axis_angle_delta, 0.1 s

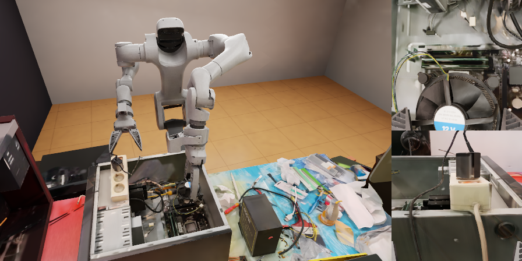R 216 -263 184, 94 -1 -35, -1 -100 0, 119. L 491 -30 183, 26 -16 -95, -97 -6 -25, 94. Base. Camera 1148 -144 896, -81 17 -56, 20 98 0

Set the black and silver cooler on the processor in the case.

right position: 0.0 0.0 0.0
left position: 1.5 0.1 -1.8; rotation: 0.08 -1.00 0.03 0.2; gripper: 5.4
base: 0.0 0.0 0.0
